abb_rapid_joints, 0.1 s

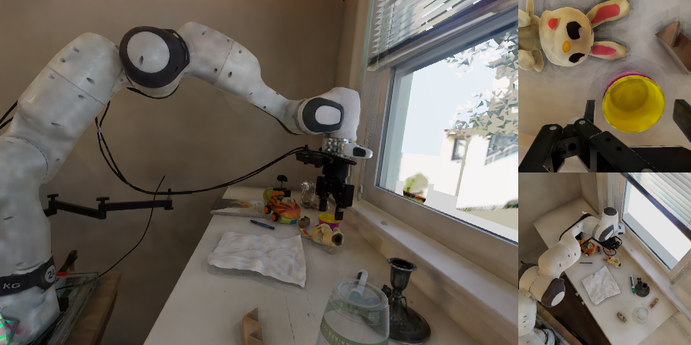R joints 5 33 -5 -77 2 111 0, 720 19 53, 0 0 -100, -2 100 0, 76. Camera 303 -588 253, 30 94 -14, 95 -29 9
MoveAbsJ [4.9,33.1,-4.5,-77.3,2.3,111.1,-0.3], vmax, fine, tool0;
g_MoveTo 76.5;

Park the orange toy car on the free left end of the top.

MoveAbsJ [5.0,32.6,-4.8,-75.1,2.6,108.2,1.1], vmax, fine, tool0;
g_MoveTo 76.1;
